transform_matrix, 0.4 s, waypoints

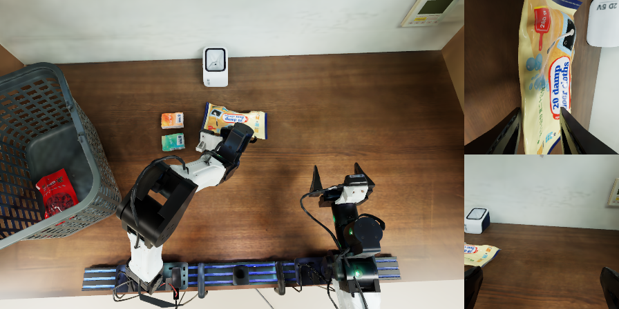R 244 -247 202, 100 0 -6, 0 -100 5, 95. L 424 14 54, 76 -5 -65, 65 -8 76, 34. Camera 34 17 895, 35 0 -94, -3 -100 -1
right matrix: 0.061 0.001 0.998 0.244 0.053 -0.999 -0.002 -0.247 0.997 0.053 -0.061 0.202; gripper: 0.095
left matrix: 0.095 0.647 0.756 0.424 0.995 -0.084 -0.052 0.014 0.030 0.757 -0.652 0.054; gripper: 0.034

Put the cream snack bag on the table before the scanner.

right matrix: 0.060 0.001 0.998 0.244 0.053 -0.999 -0.002 -0.247 0.997 0.053 -0.060 0.202
left matrix: 0.077 0.671 0.738 0.416 0.994 -0.110 -0.003 0.023 0.079 0.733 -0.675 0.034
